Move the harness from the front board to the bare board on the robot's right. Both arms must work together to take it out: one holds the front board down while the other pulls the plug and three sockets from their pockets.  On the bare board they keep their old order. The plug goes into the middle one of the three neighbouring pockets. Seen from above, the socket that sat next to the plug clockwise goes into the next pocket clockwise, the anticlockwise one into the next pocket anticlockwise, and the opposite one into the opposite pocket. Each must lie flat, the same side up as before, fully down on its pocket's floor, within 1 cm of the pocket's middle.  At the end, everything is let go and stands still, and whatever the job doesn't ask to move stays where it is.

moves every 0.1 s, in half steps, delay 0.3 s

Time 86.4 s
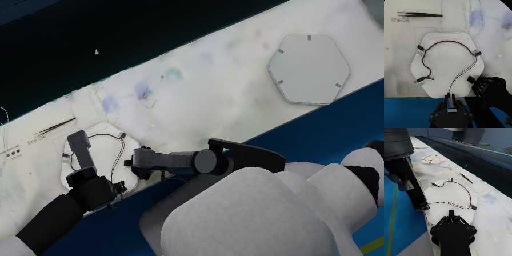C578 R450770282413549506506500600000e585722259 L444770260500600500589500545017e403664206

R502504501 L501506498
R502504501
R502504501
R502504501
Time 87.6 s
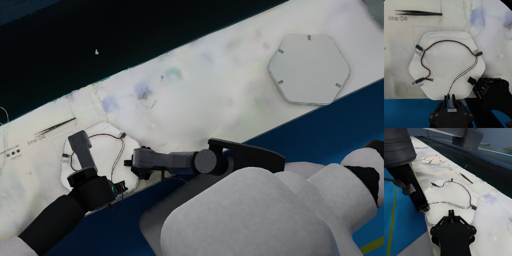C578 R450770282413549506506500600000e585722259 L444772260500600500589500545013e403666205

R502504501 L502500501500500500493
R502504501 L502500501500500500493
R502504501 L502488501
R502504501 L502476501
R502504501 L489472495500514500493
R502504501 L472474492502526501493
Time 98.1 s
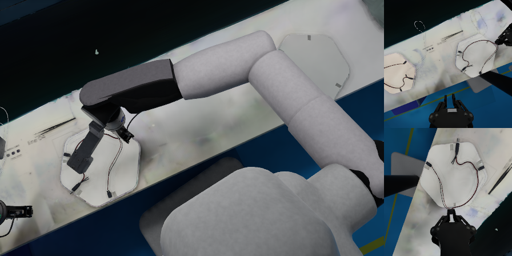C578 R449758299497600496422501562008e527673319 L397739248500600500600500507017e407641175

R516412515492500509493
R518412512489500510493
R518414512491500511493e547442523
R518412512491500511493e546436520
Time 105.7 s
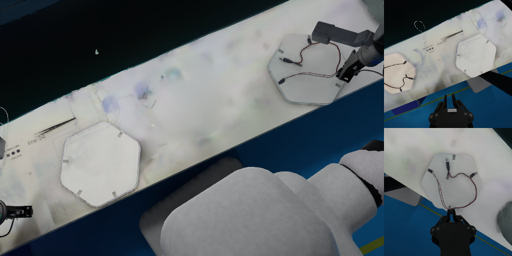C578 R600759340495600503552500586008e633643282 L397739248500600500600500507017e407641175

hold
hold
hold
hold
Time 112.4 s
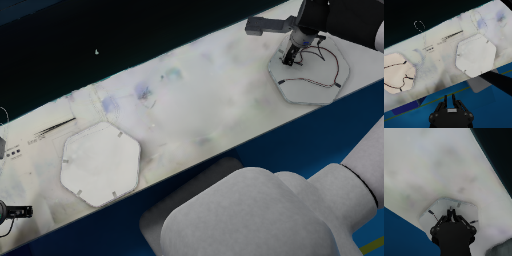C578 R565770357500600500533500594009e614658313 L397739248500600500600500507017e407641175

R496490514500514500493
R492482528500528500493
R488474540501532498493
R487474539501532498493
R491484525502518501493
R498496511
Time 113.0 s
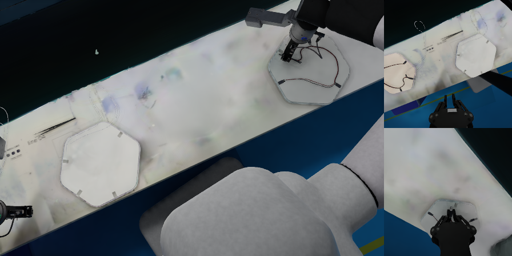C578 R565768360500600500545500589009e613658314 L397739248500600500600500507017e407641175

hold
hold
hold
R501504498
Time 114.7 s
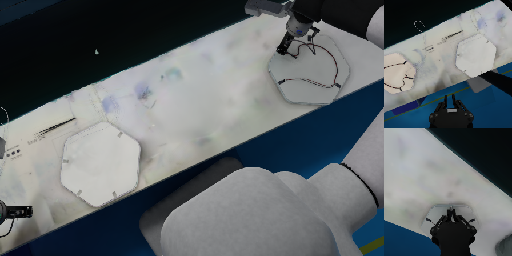C578 R563769364500600500554500584009e611660316 L397739248500600500600500507017e407641175

R497498505
R499502502
R499502502
R498504499
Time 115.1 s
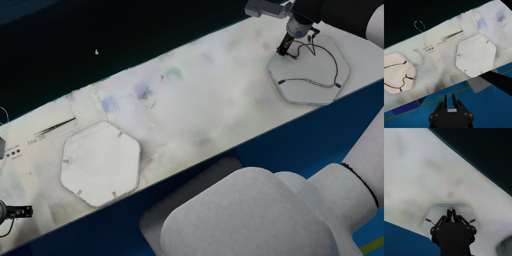C578 R563769364500600500554500584009e610659317 L397739248500600500600500507017e407641175

R498506499
R501506498
R503508499
R502508501
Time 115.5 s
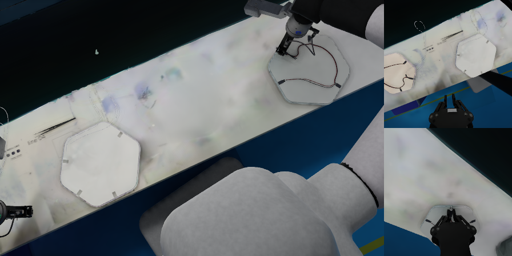C578 R563770364500600500554500584009e610659317 L397739248500600500600500507017e407641175

R501510498
R501510498
R501506498
hold
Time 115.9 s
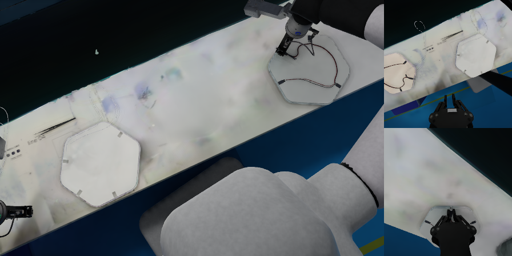C578 R563771365500600500554500584009e609659317 L397739248500600500600500507017e407641175

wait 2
R501488498500500500514
R501474498500500500510
R520454510500500500507
R540442523
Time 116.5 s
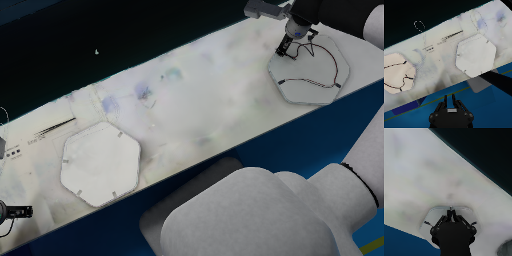C578 R563771364500600500554500584010e610659317 L397739248500600500600500507017e407641175

R552438531
R554440527
R555440529
R555440529
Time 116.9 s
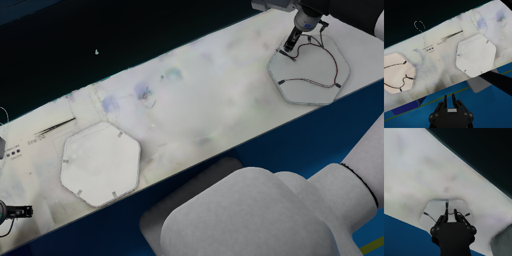C578 R570761367500600499554500584018e614656314 L397739248500600500600500507017e407641175

R554440530
R554440530
R553440529
R552438531
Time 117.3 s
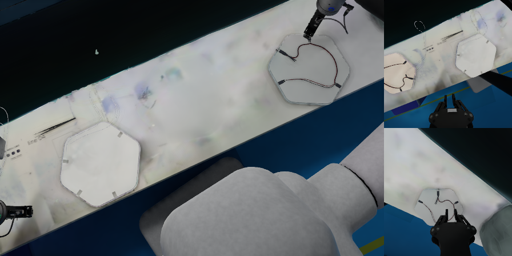C578 R581750371501600499554500584018e619654309 L397739248500600500600500507017e407641175

R530462520
R510484511
hold
hold
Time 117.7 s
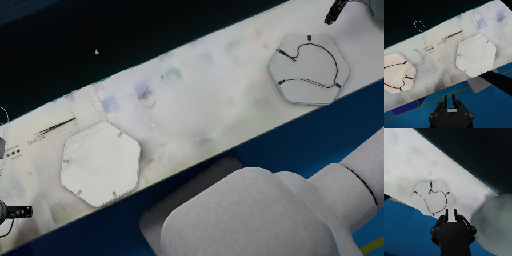C578 R591740376500600500554500584018e621653306 L397739248500600500600500507017e407641175

hold
hold
hold
hold
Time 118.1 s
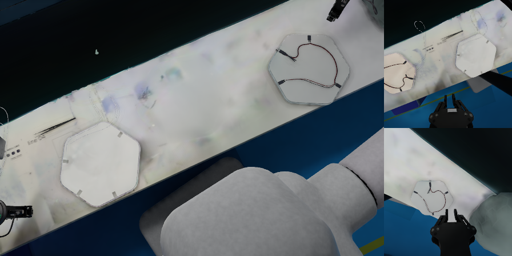C578 R591740376500600500554500584018e621653306 L397739248500600500600500507017e407641175

hold
hold
hold
hold
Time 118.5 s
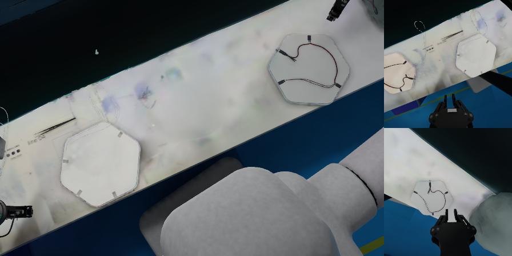C578 R591739376500600500554500584018e621653306 L397739248500600500600500507017e407641175

hold
hold
hold
hold
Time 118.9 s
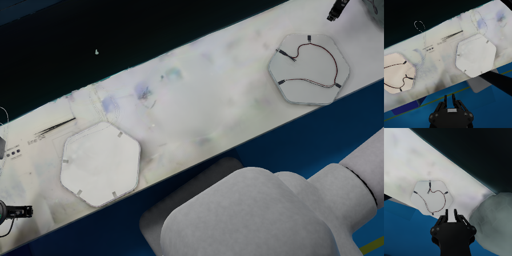C578 R591739377500600500554500584018e621653306 L397739248500600500600500507017e407641175

done
